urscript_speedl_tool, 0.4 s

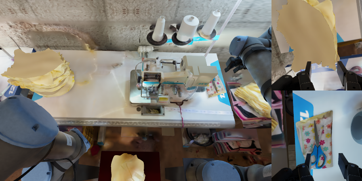R 526 714 491, -16 99 1, -99 -16 -2, 48. L -581 526 440, 5 98 17, -23 18 -96, 45. Camera 866, 1 89 45, 100 -1 0

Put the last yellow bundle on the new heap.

halt
